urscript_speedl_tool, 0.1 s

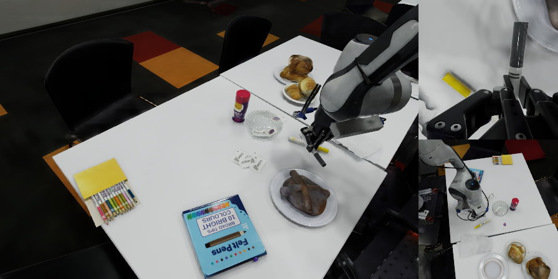R 364 557 536, -1 100 -1, -96 -1 -27, 14. Camera 618, 5 71 70, 100 -7 0

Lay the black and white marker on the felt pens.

speedl(in_tool([0.002, 0.004, -0.004, 0.00, 0.00, 0.00]), a=5)
rq_move(255)
